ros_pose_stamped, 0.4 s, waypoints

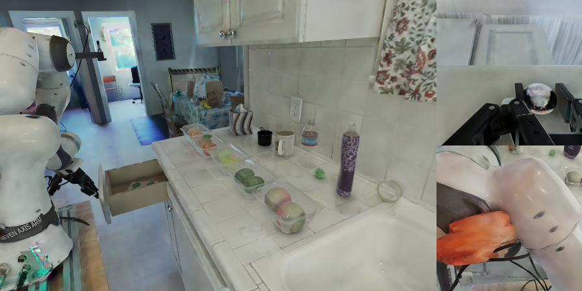R 161 458 -133, 47 -5 -88, 10 99 0, 36. Camera 166 -698 489, 46 80 -38, 85 -52 -6
pose: {position: {x: 0.1610, y: 0.4583, z: -0.1327}, orientation: {x: 0.051, y: 0.969, z: -0.011, w: 0.242}}
gripper: {position: 0.0357}

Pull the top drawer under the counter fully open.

pose: {position: {x: 0.1179, y: 0.4627, z: -0.1316}, orientation: {x: 0.055, y: 0.971, z: -0.014, w: 0.232}}
gripper: {position: 0.0000}
